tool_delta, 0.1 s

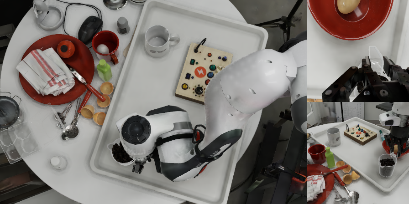R -31 1327 207, 2 100 -2, -26 -2 -96, 26. Camera 1427, 0 96 27, 100 0 0

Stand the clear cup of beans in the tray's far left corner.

R497497514502498502474
